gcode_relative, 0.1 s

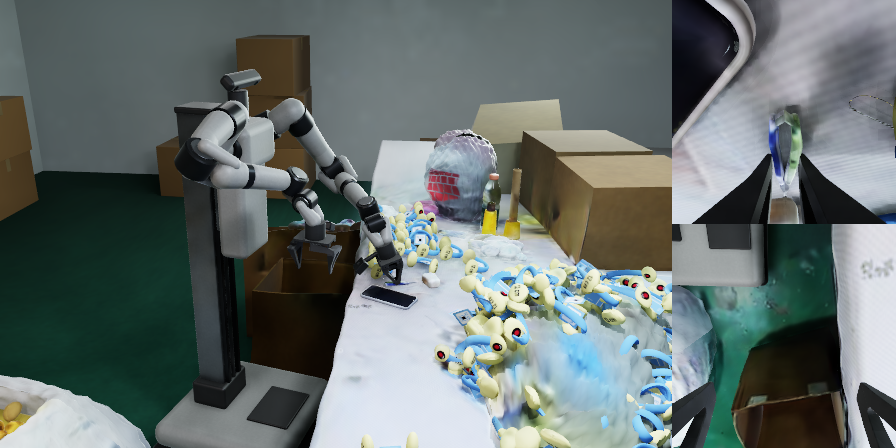R 293 -169 135, -3 2 -100, 100 2 -3, 89. L 464 72 18, 29 17 -94, -49 87 1, 16. Camera 881 -1586 820, -33 88 -34, 94 35 0

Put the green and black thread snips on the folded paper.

T2 G91 G1 X0.1 Y-0.5 Z0.2 A-0.1 B0.0 C0.0 S9.8
